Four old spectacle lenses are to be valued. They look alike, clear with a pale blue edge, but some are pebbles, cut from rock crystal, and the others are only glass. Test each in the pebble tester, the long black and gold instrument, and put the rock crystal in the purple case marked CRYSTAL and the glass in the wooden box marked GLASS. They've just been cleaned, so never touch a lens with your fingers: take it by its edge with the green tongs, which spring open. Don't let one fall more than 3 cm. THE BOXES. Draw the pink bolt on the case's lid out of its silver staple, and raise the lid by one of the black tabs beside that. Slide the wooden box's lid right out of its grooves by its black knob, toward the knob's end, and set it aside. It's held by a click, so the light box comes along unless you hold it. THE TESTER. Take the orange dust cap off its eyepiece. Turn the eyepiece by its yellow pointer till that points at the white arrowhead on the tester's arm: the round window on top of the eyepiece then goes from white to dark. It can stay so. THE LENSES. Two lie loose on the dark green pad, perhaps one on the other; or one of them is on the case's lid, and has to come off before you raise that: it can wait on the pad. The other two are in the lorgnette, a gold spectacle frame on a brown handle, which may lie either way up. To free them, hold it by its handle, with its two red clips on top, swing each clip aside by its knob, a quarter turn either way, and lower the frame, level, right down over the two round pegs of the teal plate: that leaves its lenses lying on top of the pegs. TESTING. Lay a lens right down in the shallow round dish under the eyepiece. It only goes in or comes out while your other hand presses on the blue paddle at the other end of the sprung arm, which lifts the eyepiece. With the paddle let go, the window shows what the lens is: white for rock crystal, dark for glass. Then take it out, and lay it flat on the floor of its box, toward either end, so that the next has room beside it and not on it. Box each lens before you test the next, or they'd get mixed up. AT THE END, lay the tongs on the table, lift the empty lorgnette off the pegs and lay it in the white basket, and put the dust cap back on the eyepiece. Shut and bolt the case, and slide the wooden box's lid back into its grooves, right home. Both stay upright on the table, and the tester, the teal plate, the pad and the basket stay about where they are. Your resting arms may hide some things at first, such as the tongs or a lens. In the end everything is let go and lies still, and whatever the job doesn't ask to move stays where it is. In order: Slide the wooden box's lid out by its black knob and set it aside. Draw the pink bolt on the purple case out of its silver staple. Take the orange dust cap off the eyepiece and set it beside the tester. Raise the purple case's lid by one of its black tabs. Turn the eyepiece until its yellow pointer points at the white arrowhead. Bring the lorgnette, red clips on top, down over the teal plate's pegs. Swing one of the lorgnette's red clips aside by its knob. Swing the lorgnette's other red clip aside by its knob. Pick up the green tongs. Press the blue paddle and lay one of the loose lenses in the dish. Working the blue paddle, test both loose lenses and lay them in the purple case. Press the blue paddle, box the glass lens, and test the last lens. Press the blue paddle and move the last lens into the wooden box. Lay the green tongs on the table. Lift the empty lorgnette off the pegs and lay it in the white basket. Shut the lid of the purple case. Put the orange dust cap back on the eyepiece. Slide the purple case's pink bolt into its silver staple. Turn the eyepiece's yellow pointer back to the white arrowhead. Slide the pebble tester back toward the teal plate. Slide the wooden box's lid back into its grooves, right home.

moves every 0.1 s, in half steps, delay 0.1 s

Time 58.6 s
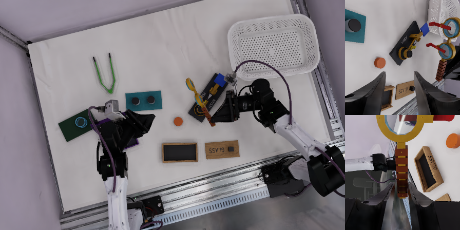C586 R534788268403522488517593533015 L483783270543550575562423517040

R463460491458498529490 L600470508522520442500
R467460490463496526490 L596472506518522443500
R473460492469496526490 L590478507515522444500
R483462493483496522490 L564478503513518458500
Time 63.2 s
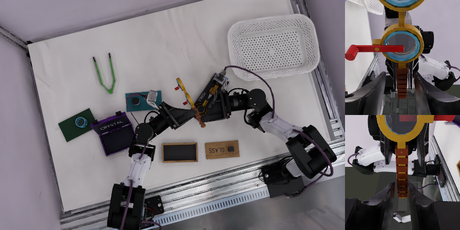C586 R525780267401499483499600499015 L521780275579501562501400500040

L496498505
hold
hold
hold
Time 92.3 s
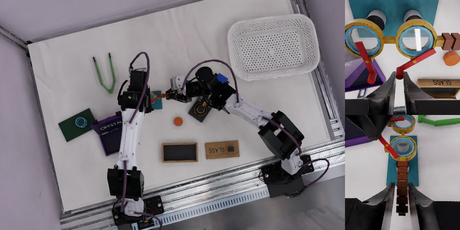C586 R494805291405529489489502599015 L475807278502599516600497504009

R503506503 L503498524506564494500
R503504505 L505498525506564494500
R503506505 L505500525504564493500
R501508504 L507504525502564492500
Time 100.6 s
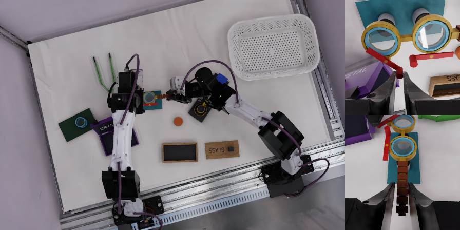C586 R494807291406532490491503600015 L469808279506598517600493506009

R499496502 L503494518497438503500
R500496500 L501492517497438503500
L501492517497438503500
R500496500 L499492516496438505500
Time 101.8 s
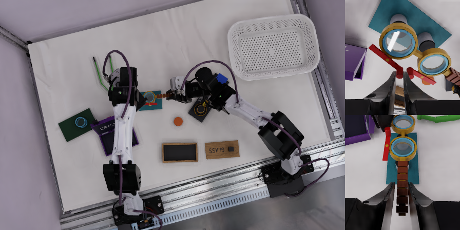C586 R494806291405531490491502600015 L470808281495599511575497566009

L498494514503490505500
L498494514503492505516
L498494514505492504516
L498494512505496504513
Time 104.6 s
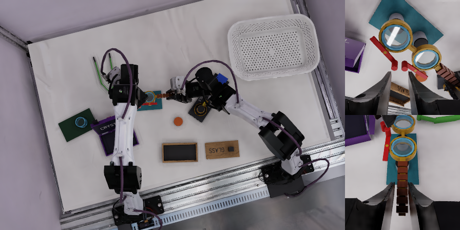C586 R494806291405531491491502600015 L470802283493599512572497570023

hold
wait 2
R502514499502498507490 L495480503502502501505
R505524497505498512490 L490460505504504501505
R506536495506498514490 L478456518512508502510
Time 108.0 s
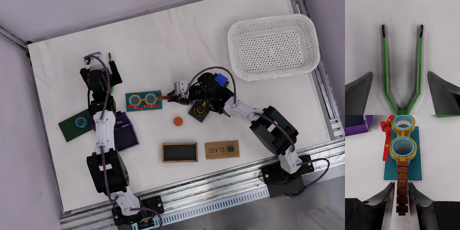C586 R495815291404525491490499599015 L432819316478562575596500528079

L500502508510502501500
L502502507508502500500
L503504505508502500500
L503504505506502500500
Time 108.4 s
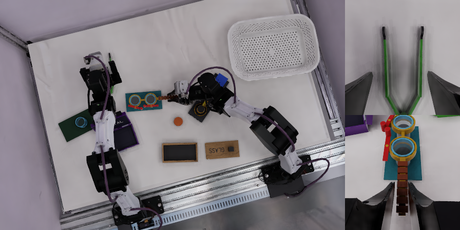C586 R495815291404525491490499599015 L432819317478561576596501527079

L503504505506502500500
L500498506
L498496506
L499498502
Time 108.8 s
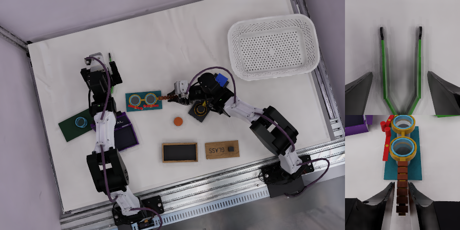C586 R495815291404525491490499599015 L432820317479559578597500526079

hold
hold
hold
hold
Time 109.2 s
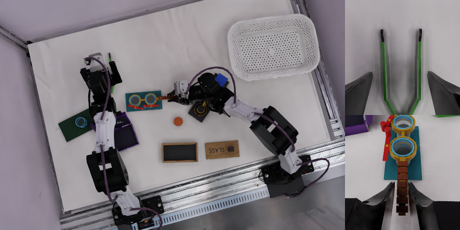C586 R495815291404525491490499599015 L432819317479558579597500526079

hold
R499502502 L505510504
R499508502 L512520510
R499514502 L512528510
R499518502 L510530509
R498524501 L504522507
R498530501 L503516509
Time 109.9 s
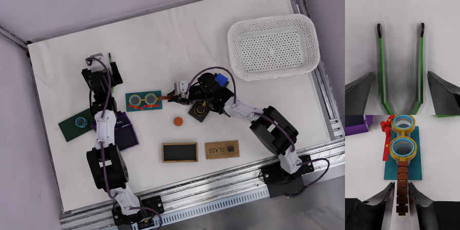C586 R495815291404525491490499599015 L432825317479560577597500526079

R498540501499500498490 L504508507
R499548502 L504502507
R500556500 L505498506
R500550500 L505496506
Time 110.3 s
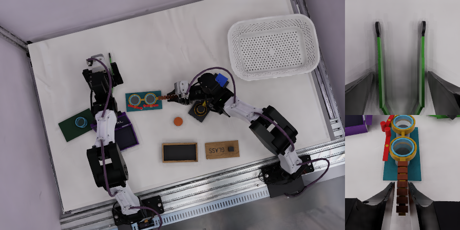C586 R495816291403524491490498599015 L432826318479560578597500526079

R499546498 L505496506
R497544497 L505498504
R497546495 L505498504
R497548495 L505498504
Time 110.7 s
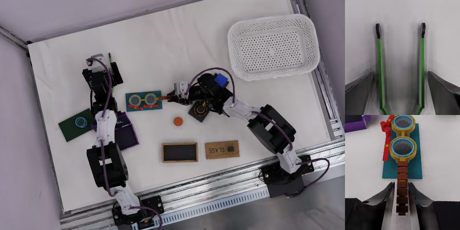C586 R495818291403524491490498599015 L432826318479559578597500526079

R497544495 L506500502
R497538495
R497536495
R497536495
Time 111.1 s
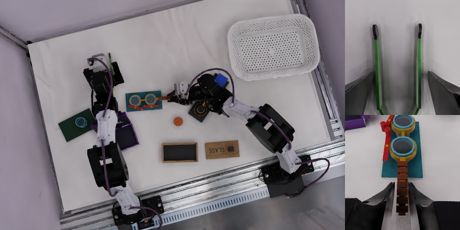C586 R495819291403524491490498599015 L433826318480559578597500525079

R497534495
R497524495
R496506499
hold
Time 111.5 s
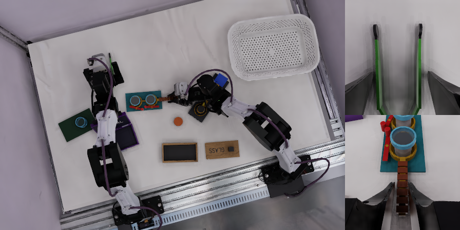C586 R495824291404526491490500600015 L433826318479559578597500526079

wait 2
R500498500500500500520
R498498499500500500520
R500498500500500500518
hold
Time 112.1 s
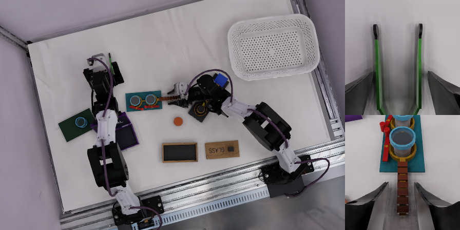C586 R495824291404526491491500600033 L433826318479559578597500526079

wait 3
R498484501502500501500
R495468503505500504500
R494460505506500506500
R493450504506500506500
R497430503510500509500
R501410502512500510500
R515408507510502501500
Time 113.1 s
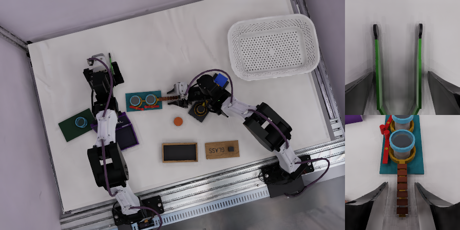C586 R495821291403524492491498600033 L433826318479559578597500526079

R528422511507504490500
R545446516502508473493
R559466520500510460493
R572476530496516451490
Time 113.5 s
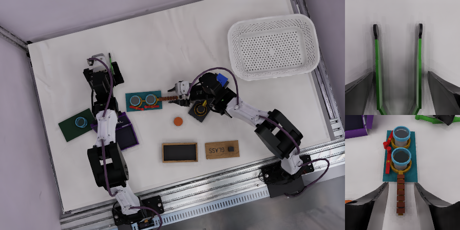C586 R496810291404527493491494599030 L433826318479559578597500526079

R583474538497518447494
R591480538496520444491
R596486534495520442494
R602494529491520441492
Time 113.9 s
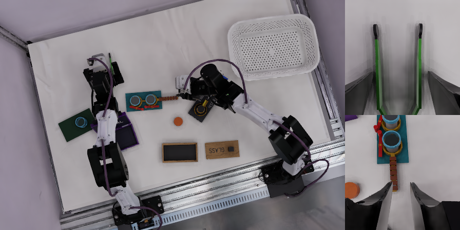C586 R506805297413550501499496600018 L433826318479559578597500526079

R607498526491522441495
R611498526488522442493
R611498526490522443495
R609500525488522444488
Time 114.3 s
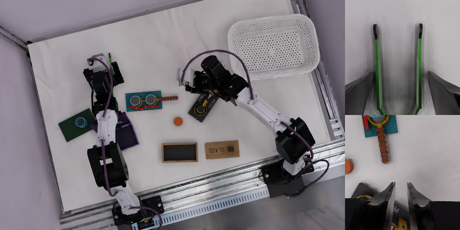C586 R517804302429570507508498600009 L433826318479559578597500526079

R610508523486522443491
R609524521482522442500
R610538517479524439500
R590538507481518452500
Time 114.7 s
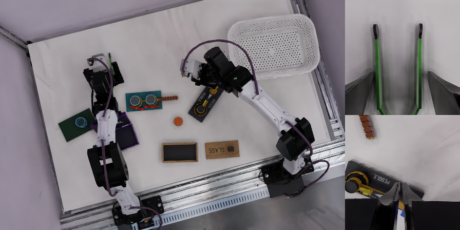C586 R528802308446583512518497598000 L433826318479559578597500526079

R583534502481516454500
R575526500483514461500
R569518506484514464500
R560516502486512471500
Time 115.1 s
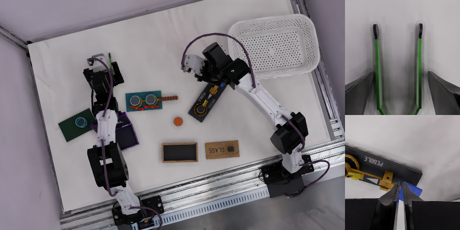C586 R535805309462592511524498597000 L433826318479559578597500526079

R559516499485512473500
R551514497487512475500
R548514500487512475500
R548514500486512477500
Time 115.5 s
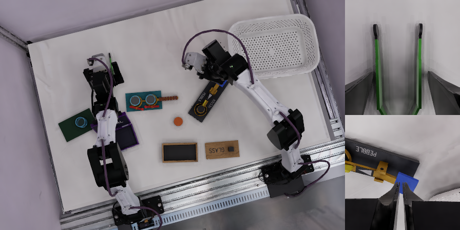C586 R539806311471595510527498596000 L433826318479559578597500526079

R545514497487510479500
R545514495487512479500
R545512497487512479500
R538508499488510484500
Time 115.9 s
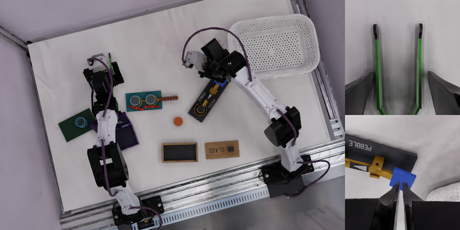C586 R542807311477597509529498596000 L433826318479559578597500526079

R535508496490508486500
R532508491489508488500
R530506492490508491500
R525506493492506493500
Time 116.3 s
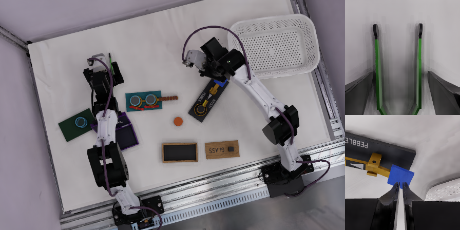C586 R543808311480598508530498595000 L433826318479559578597500526079

R525506495492506493500
R522506496494506494500
R516504496495504494500
R507502496
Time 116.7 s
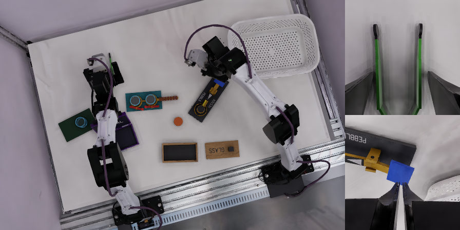C586 R546808311483598506533500595000 L433826318479559578597500526079

hold
hold
R496498501
R496498501
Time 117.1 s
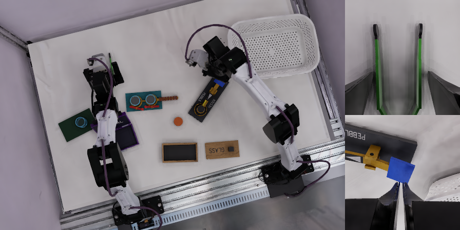C586 R547808311484599505533501594000 L433826318479559578597500526079

R496500501
hold
hold
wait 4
L500500500500498500474
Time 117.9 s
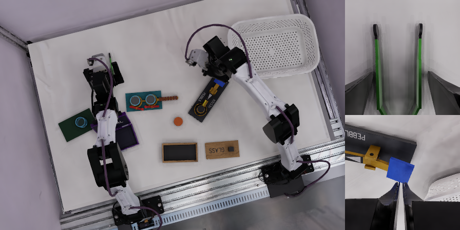C586 R547808311484599505533500594000 L433826318479559578597500526079

L500500500500498500474
L500500500500498500481
hold
hold
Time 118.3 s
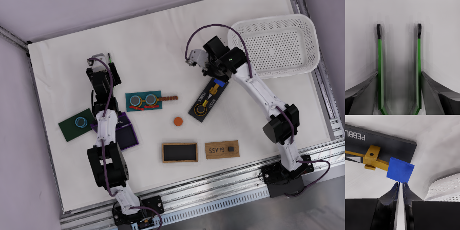C586 R547808311484599505533500594000 L433826318479559578597500526057

hold
L499482504504500501507
L498468506508500502500
L498456508510500503500
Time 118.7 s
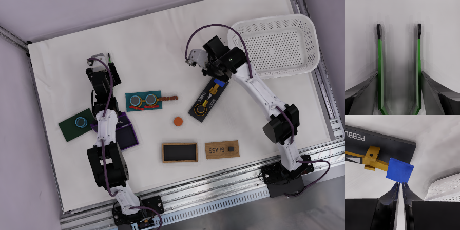C586 R546808311484598506533500594000 L433826318478559578596500527057

L497444510511500504500
L495420503513500504500
L492398498515500505500
L489358488511502505500
L486324483508502507500
L489350488506504506500
L482346476500506508500
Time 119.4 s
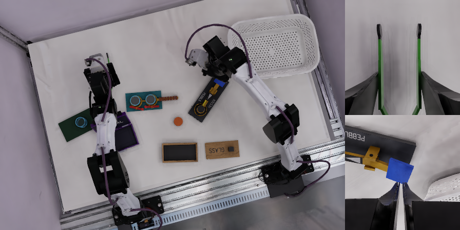C586 R546808311483598506533500594000 L433812316478558579596500527057

L476354457491508510500
L465362422476512509500
L457356401469514512500
L468384421479514508500
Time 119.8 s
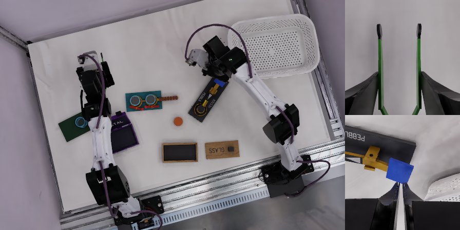C586 R546808311484598506533500594000 L428797309477564574597506525057

L477412418477516506500
L487442412474520504500
L485450405468522503500
L477442399472522502500
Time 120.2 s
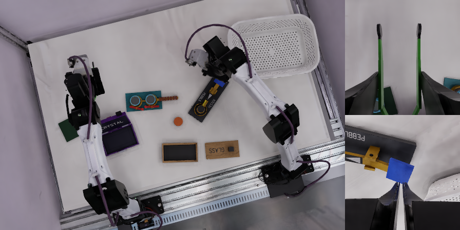C586 R547808311484599506533500594000 L424792298479574564598510519057

L473432398477522501500
L475436396477524501500
L480450395477524499500
L483462399478524497500
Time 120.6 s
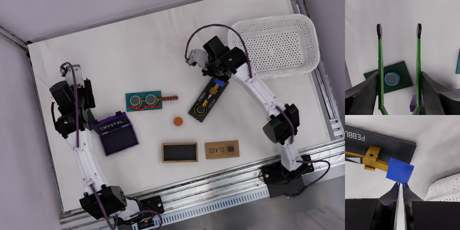C586 R547808311484599505533500594000 L418789286482582555598512513057

L485474397478524495500
L486484402481524492500
L487494406484524491500
L490502409486524490500
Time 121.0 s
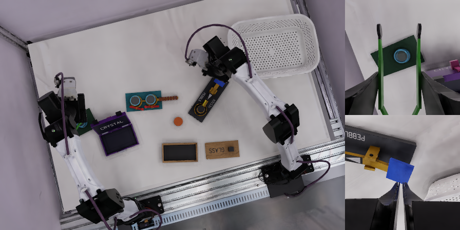C586 R547808311484599505533500594000 L413790273488589544599511506057

L497522413486522490500
L503538421489520488500
L506540433491520489500
L507520456499516491500
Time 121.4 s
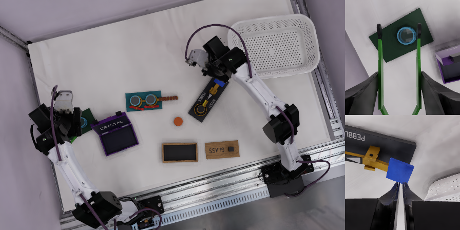C586 R547808311484599505533500594000 L409798260494593535600506499057

L503510476506514495500
L505508489509512497500
L507512492509510497500
L504508493509508497500
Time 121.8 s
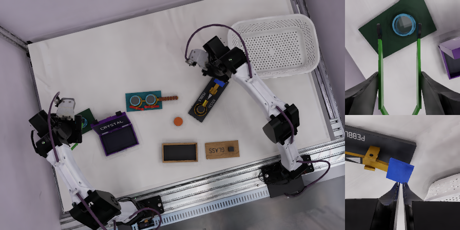C586 R547808311484599505533500594000 L409806254499595532600503495057

L501500496509508499500
L502492499509508499500
L504492499509506499500
L507494498507506496500
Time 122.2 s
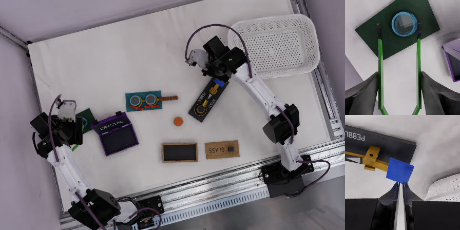C586 R547808311484599505533500594000 L408809254499595532600503494057

L507498496507506496500
L507498496507506496500
L507500496506506495500
L509494499506506495500
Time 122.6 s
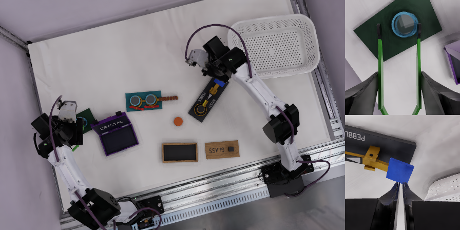C586 R547808311484599505533500594000 L408811254499595532600504494057

L506488500507506496500
L509486499506504495500
L509488497506504495500
L509486497506504495500
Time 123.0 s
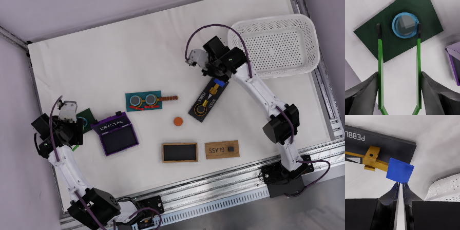C586 R547808311484599505533500594000 L408811254498594533600504494057

L509486497506504495500
L509486497506504495500
L509486497503504497500
L509488497
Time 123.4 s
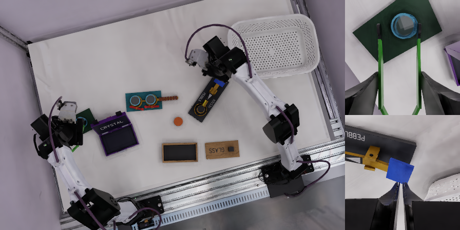C586 R547808311484599505533500594000 L408811254500594535600503493057

L507492496
L505496497
hold
hold
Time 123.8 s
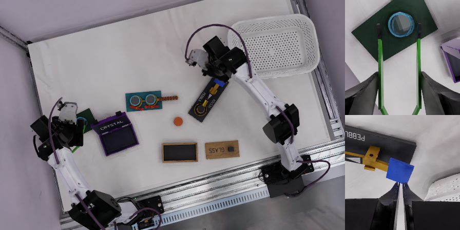C586 R547808311484599505533500594000 L409810253501594535600502492057

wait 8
L496500501
hold
hold
hold
L498502506
L499504510
L499510510
L496514507501498498500
L496518507
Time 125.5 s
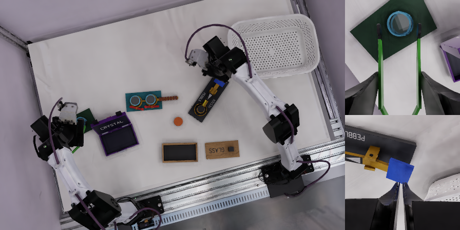C586 R547808311484599505533500594000 L409810253501594535600502492057

L496524507499498498500
L498528508
L498532506495500494500
L499530504495498494500
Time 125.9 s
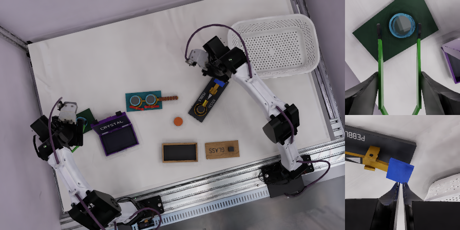C586 R547808311484599505533500594000 L409810254501593536600502492057

L501528502495498494500
L501520504
L499518504
L499518504
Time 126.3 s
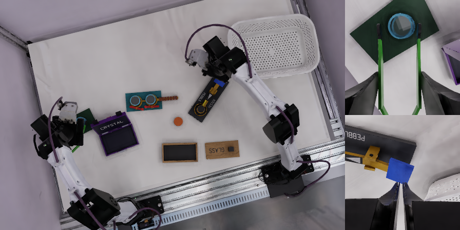C586 R547808311484599505533500594000 L409812254502594534600501492057

L499518504
L499516504
L499510504
hold
hold
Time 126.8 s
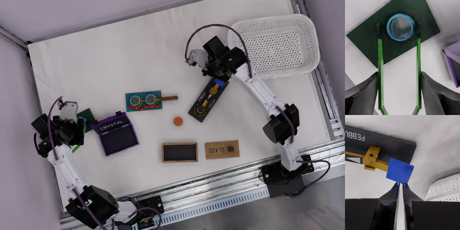C586 R547808311484599505533500594000 L409814254503594533600500492057

hold
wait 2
L500498500500502500490
hold
L500498500500502500484
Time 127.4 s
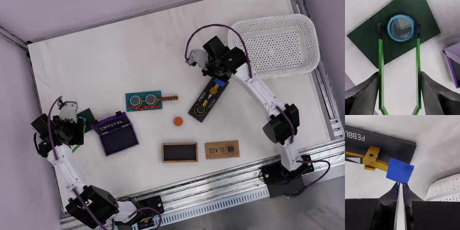C586 R547808311484599505533500594000 L409814254503594533600500493053

L502498501500502500488
L502498501500500500490
L500498500500500500491
L500498500500500500491
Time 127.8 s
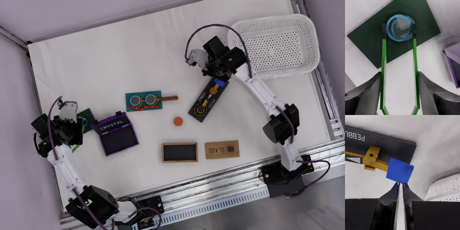C586 R547808311484599505533500594000 L409814254503594533600500493050

L500498500500500500491
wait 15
L499488502503500503490
L498474501506500506490
L497470503506500506490
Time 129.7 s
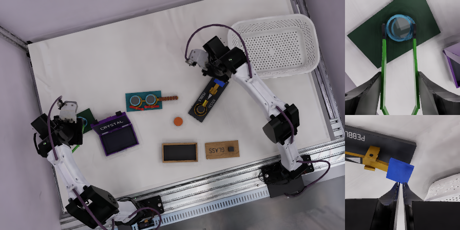C586 R547808311484599505533500594000 L409814254503594533600500493049

L497466503508500507490
L499442502510500509490
L503420503513500512490
L509396505515502513490
L515384507517504513490
L520392504515504513490
